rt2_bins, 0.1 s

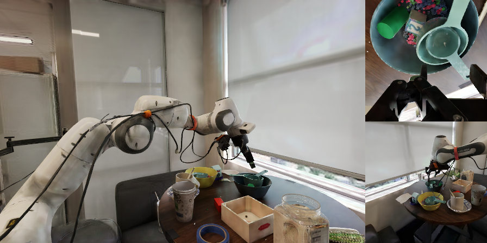R 834 67 137, 40 -10 -91, 51 85 13, 61. Camera 169 -554 402, 44 90 -6, 90 -44 -2

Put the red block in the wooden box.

0 115 125 126 133 133 104 56
